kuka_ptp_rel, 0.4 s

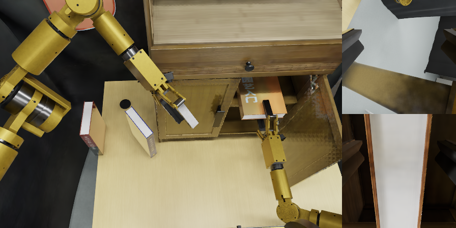R joints -103 56 41 -93 89 -68 32, 478 -360 372, 100 2 0, 0 0 -100, 73. L joints 0 96 -38 -38 -110 95 -16, 310 -57 607, -54 -60 -59, -52 -32 79, 79. Camera 6 -2 1251, 46 -2 -89, -4 -100 0

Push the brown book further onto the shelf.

R: PTP_REL {A1 -0.51, A2 -0.03, A3 -0.23, A4 -0.37, A5 -0.36, A6 -0.57, A7 -0.03}
R: GRIP(80.1)
L: GRIP(79.8)
